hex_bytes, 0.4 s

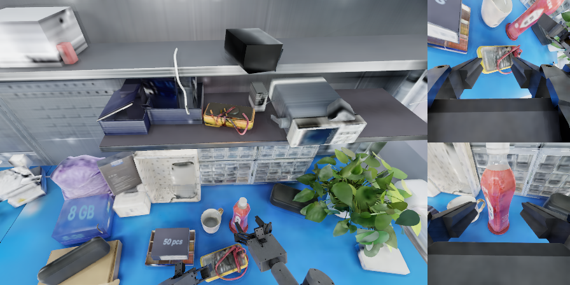R 125 783 360, -26 47 84, 96 1 29, 73. L -47 796 197, 44 76 48, 85 -53 6, 50. Base. Camera 926, 0 70 72, 100 1 0

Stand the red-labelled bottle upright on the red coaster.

89480875280080080000080080080080080080054A800800800
